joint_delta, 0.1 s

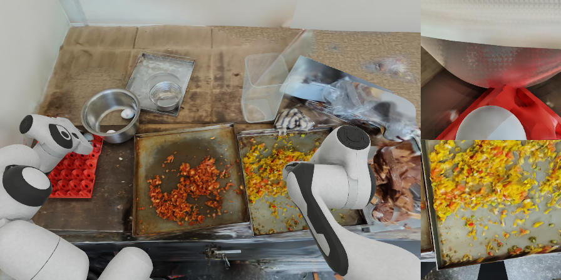R joints 0 -40 0 -158 1 119 45, 330 -267 319, 1 1 -100, 0 -100 -1, 78. L joints 61 50 -33 -101 -2 150 130, 596 589 57, 32 -30 -90, -69 -72 0, 54. Camera 2 20 1164, 48 3 -88, 4 -100 -1

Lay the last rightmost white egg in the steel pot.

L501499499498498500497499
